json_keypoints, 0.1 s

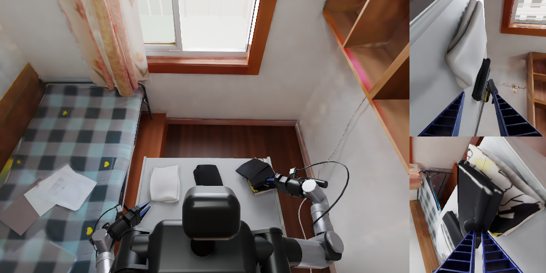R 415 -374 121, 57 48 -67, -42 -53 -73, 11. L 297 294 84, 77 -56 -31, 30 -11 95, 46. Camera -118 -3 1355, 56 -1 -83, -1 -100 1
{"right": {"points": [347.2, -431.5, 201.3, 421.6, -365.8, 132.1, 408.7, -382.3, 109.5]}, "left": {"points": [204.5, 360.8, 121.0, 306.7, 290.0, 115.1, 286.9, 297.2, 52.8]}}

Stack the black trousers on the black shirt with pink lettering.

{"right": {"points": [346.9, -431.4, 201.3, 419.1, -368.7, 128.1, 410.8, -379.4, 113.4]}, "left": {"points": [204.5, 360.7, 121.0, 306.6, 290.0, 114.7, 287.1, 297.1, 53.2]}}
